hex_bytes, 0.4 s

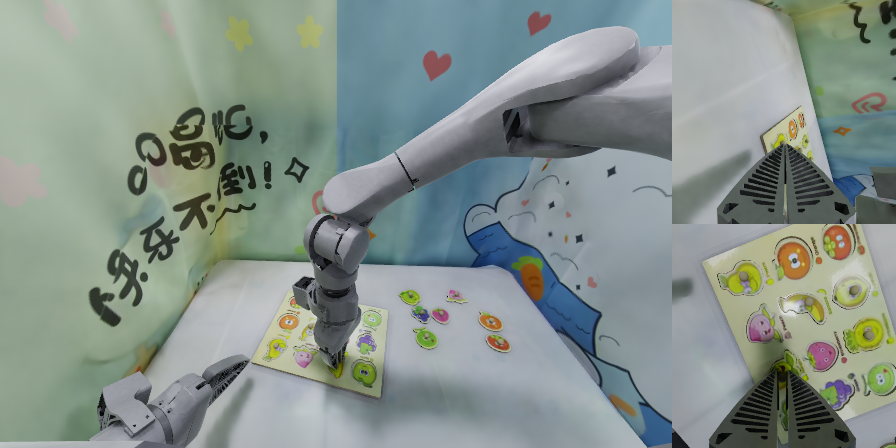R -2 560 301, 0 100 0, 59 0 81, 11. L -196 515 275, 34 50 80, 35 -85 39, 0. Base. Camera 584, 0 54 84, 100 0 0

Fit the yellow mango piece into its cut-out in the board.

80A8098127FB7FE7F9F24800800800800800800FFF800800800
